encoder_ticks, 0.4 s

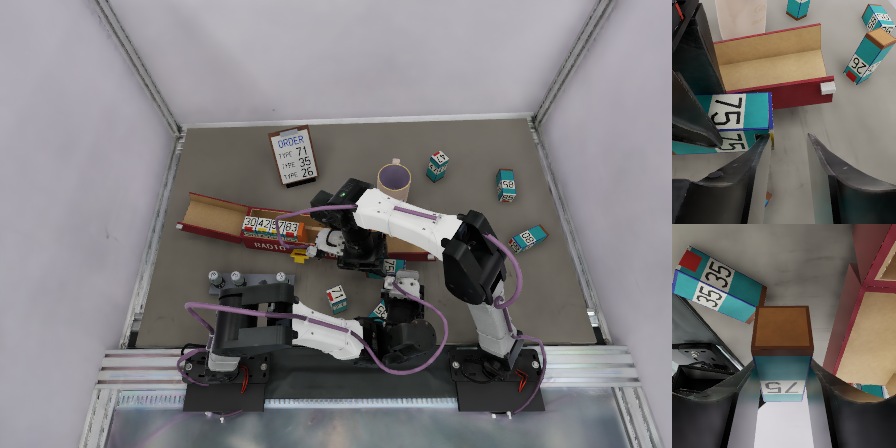R joints 55 118 102 -85 2 -27, 204 -56 113, -11 -16 -98, 98 -16 -9, 35. L joints -88 111 58 28 -74 -34, 167 -116 121, 96 -24 -13, -21 -96 16, 30. Camera -157 10 965, 49 4 -87, 0 -100 -5
2670,3388,3210,1083,2067,1744,35,1042,3313,2706,2368,1209,1664,30

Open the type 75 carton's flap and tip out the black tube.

2670,3388,3210,1082,2067,1744,24,1040,3346,2750,2368,1206,1680,30
